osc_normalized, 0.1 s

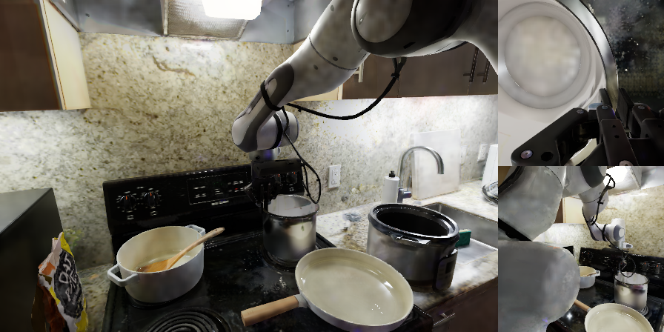R 664 50 240, 1 0 -100, 9 100 1, 14. Camera 5 430 584, 86 -44 -25, -46 -89 -3

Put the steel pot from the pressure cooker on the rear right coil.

[0.000, 0.000, 0.000, 0.000, 0.000, 0.000, 0.91]
